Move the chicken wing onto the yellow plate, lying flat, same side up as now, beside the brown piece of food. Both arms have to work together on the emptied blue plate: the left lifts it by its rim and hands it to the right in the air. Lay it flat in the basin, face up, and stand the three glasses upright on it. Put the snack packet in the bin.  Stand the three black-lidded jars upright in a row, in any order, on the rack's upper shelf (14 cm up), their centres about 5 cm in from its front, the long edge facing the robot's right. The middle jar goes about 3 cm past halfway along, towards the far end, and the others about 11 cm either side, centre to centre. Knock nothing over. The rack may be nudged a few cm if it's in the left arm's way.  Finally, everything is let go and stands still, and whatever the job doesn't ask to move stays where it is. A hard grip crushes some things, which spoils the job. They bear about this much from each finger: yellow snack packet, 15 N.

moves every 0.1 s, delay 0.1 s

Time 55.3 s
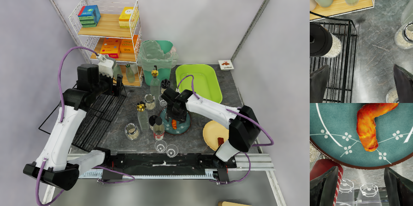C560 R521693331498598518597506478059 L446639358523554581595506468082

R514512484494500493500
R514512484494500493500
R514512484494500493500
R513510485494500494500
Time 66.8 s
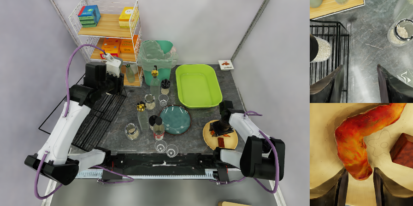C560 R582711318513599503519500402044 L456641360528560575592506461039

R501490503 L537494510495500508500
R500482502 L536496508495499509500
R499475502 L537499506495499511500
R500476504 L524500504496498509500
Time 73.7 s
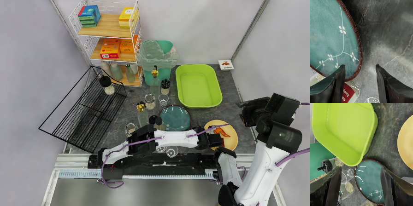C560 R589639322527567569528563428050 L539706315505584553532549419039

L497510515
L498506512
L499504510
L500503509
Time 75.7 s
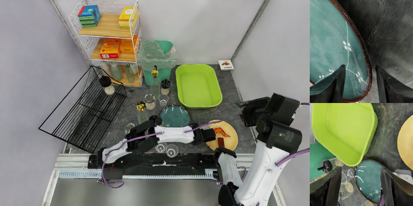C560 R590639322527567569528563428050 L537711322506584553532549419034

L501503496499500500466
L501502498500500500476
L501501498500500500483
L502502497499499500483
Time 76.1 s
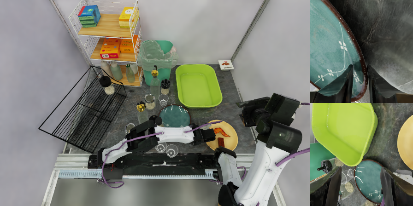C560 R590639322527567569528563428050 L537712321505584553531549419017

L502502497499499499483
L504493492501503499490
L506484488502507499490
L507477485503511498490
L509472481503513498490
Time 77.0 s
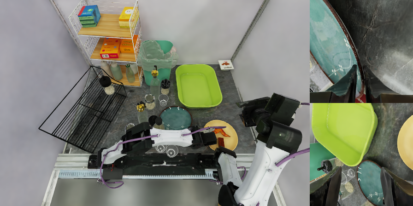C560 R590639322527567569528563428050 L537703318511582557518554418007

L520446492502506496493
L522438492502504495495
L517452492502504496500
L511457496505502500500
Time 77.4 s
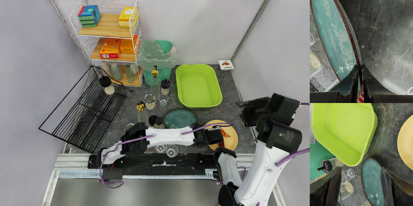C560 R590639322527567569528563428050 L543691316518583553519550416004

L504463500506501504500
L502465500507502506497
L503465498508503504497
L496471485507508507497
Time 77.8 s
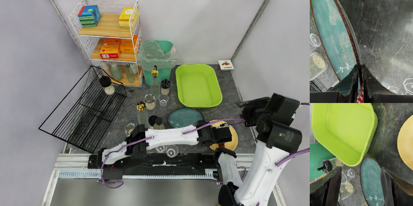C560 R590639322527567569528563428050 L547682314521583551518548414004

L494476473506513508497
L493475470509517509497
L494470472511520507497
L495455489517520503497
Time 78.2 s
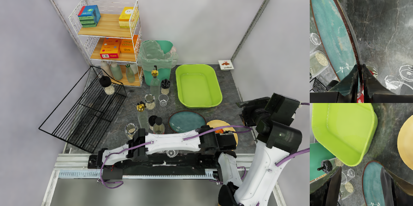C560 R590639322527567569528563428050 L547680303520585548503549413004

L495439506521520498497
L501424526524519490497
L505427529523514487497
L509425537525512485497
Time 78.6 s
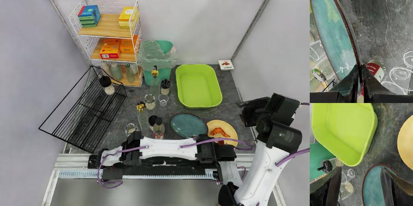C560 R590639322527567569528563428050 L544676299525584547484552416004

R500501504500497501500 L512435548526512485497
R500502508500494503500 L512445558526513487497
R499502509500493503500 L511449555524511488497
R499504516502489506500 L516448557522511486497
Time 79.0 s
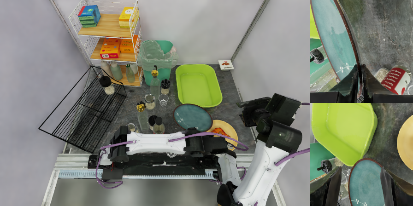C560 R590639322527567569528563428050 L544669310537577551474562426004

R496505521504485507500 L521448554520513484497
R497504524506485507500 L522451551518514484497
R495502527508482508500 L523451551517515484497
R494500529509480508500 L525449554518515483497
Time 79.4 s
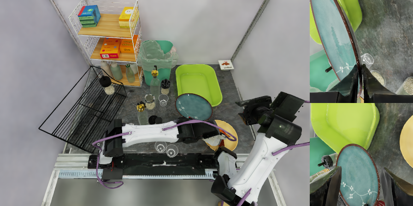C560 R591643325517569571528565430050 L545670322544574551467566433004

R496499528510481508500 L525448551518515482497
R495499529510480508500 L526445551519515481497
R494496522509484505500 L524441537517511481497
R495495522510483506500 L526437538518512480497
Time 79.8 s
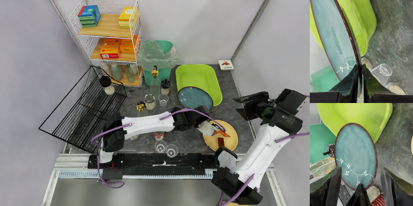C560 R591645332501567574531570436050 L546673335550572547459568439004

R495494515509488504500 L524436528517509480497
R496496515509488505500 L524437530517509479497
R496498519509485506500 L523439534517509480497
R497499524510483508500 L522439540518509480497
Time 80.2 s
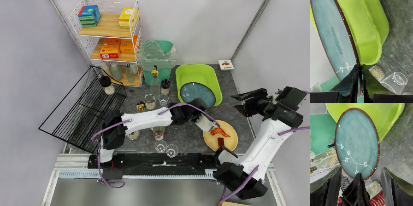C560 R591645336489563577534575444050 L548673342558569543455571445004

R498498520509486507500 L521438535517507480497
R498498517509488506500 L521440531517506480497
R496496515509487506500 L524444524516506481497
R495493516511486506500 L525446521516506482497
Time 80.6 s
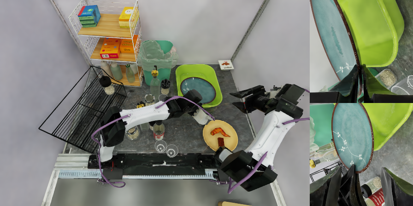C560 R591648342477560577534579449050 L548671350562566542456574449004

R497495517509486507500 L525448520516506482497
R497494514508488505500 L524449519515504482497
R496491511509490504500 L522450519515502483497
R495487510511490503500 L520451518514501484497
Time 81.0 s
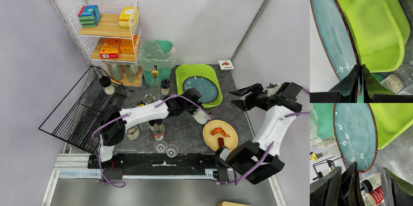C560 R592651346467557575533582452050 L550670351566564540455575452004

R496487511511490504500 L520452516514501484497
R497489511510491504500 L520452515514500484497
R497490510510492504500 L520453516514500484497
R497489510510492504500 L519454515513500484497
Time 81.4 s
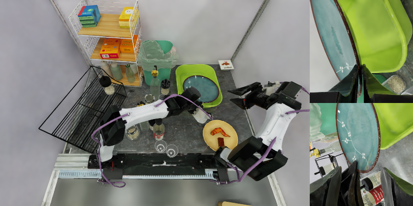C560 R592651348462553576533584457050 L550669351567563540455576454004

R496488507509493503500 L517456514512499485497
R496490505508494503500 L514461513510498486497
R496490503507496503500 L512465511508498488497
R496489502507496502500 L510469509506498489497
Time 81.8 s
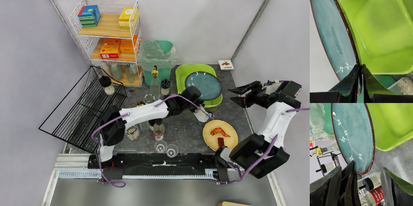C560 R592651350459550576533586461050 L552665353570558543458581459004

R496490501506496502500 L509476506505499491497
R495491500505496503500 L506484504503500494497
R496492500504497502500 L503493501501500497497
R497494500503498502500 L501498499
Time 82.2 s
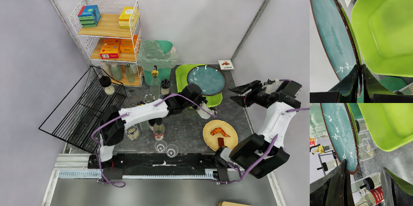C560 R591649350457547577533588465050 L555658355573549547466586463004

R498496500
R500498500
hold
hold
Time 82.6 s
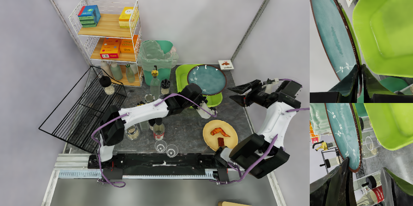C560 R591648350455545577532589467050 L555658355574549547466586463004

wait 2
R499503506501500497500
R496505512503500495500
R492509519503500494500
R490512521501501495500
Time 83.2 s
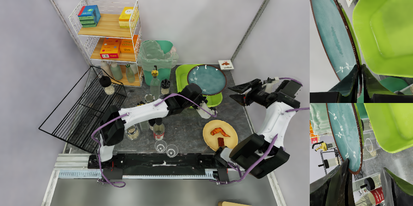C560 R590649352455543578535589471050 L555658355574549547466586463004

R493511521501503496500
R499507515500505496500
R501507513500506498500
R500506512499505498500
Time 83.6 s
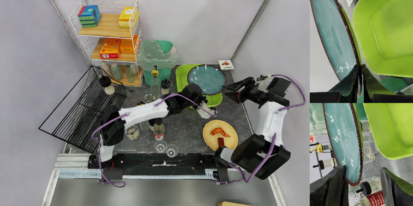C560 R587651356455543578538588473050 L555658355574549547466586463004

R498507511499504499500
R498506511498504499500
R499508511498504499500
R499509511497504500500
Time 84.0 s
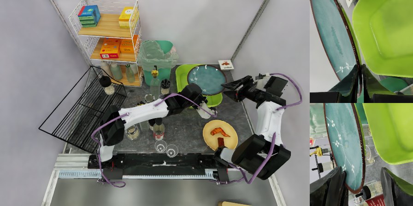C560 R586652359456543579539588474050 L555658355574549546466586463004

R499511510497504500500
R500511508496504501500
R502510506496504501500
R502509505496504500500
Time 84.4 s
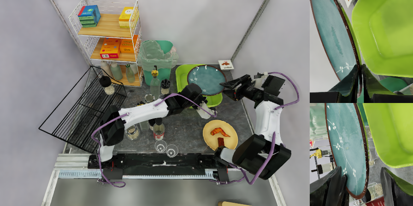C560 R585652361456543579539588474050 L555658355573550546465586463004

R502508504497504500500
R502508504497504500500
R502508503497503500500
R501506502497503500500
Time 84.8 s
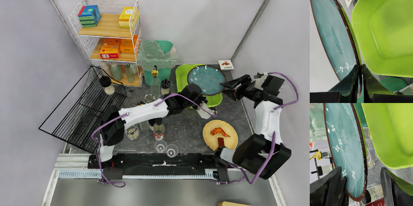C560 R585653361458543579539588473050 L555658355573550546465586462004

R501504502
R501503501
R501502500
hold
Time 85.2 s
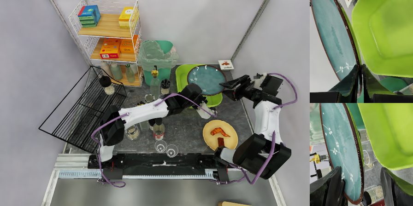C560 R586654362459545579539587470050 L555658355573550546465586462004

hold
hold
R500500500500499500460
R500500500500499500460
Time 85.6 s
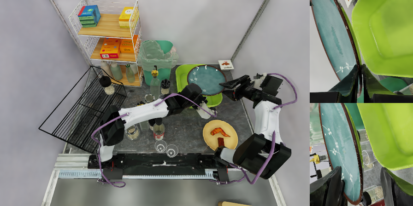C560 R586654362459545579538587470038 L555658355573550546465586462004

R500500500500499500463
R499498499501499500489
R499498499
R498497499
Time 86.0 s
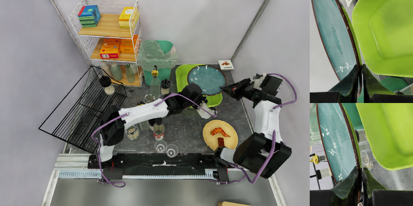C560 R586655362459546579539587470004 L555658355573549546466586463004

R498497499
R497492500503499501497 L498512498498500503497
R496487500504498501497 L496523497496500506497
R495483501506498501497 L494533495494500508537
R495479501507497502497 L492542494492500511537
R495477501508497502497 L491546493491500512530
R494476501509497501497 L487554491490500515500
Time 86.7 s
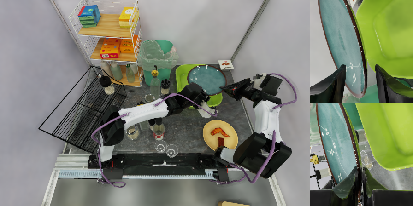C560 R586655362459546579539587470004 L556656356575547547468588464038

R492481507508500500497 L479550486490500516500
R491486513507504499497 L472545481490500516500
R490492521506509498497 L461538474489499515500
R491493527506513497497 L451532469488497515500
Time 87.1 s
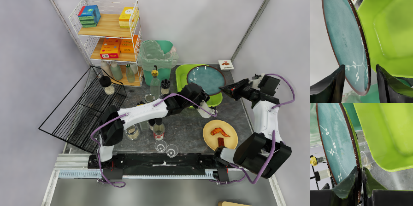C560 R585657363461548579539586467004 L554655355575547547468588464039

R496488528508514497497 L454532469488497515500
R500488534508519496497 L458532467485492511500
R501488540509522497497 L461543465482487510500
R502482535511518497497 L468560470481488513500
